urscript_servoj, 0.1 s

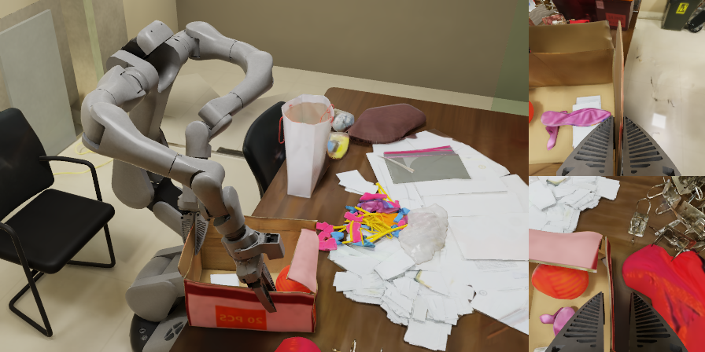R joints 65 -72 -155 -92 97 -47 5, 548 -444 134, 36 9 -93, 25 -97 0, 44. L joints -18 -11 97 -94 -122 43 42, 274 -353 151, 12 -50 -86, -97 -24 0, 13. Camera 902 -1456 1265, -29 77 -56, 94 35 0
servoj([1.1351, -1.2585, -2.7106, -1.6098, 1.7001, -0.8117, 0.0865]) # right
rq_move(161) # right
servoj([-0.3111, -0.1975, 1.6973, -1.6380, -2.1360, 0.7510, 0.7251]) # left
rq_move(227) # left

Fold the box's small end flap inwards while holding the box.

servoj([1.1349, -1.2537, -2.7072, -1.6106, 1.7086, -0.8125, 0.0800]) # right
rq_move(184) # right
rq_move(238) # left
